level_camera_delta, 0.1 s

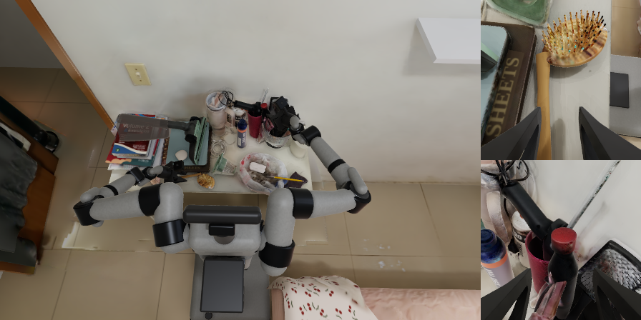R 159 964 751, -54 43 72, 74 -16 65, 54. L -252 1191 533, 71 70 10, 12 1 -99, 33. Camera 1235, 1 88 47, 100 -1 0

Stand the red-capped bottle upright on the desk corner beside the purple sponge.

R500500500500500500501 L500484494501499499501
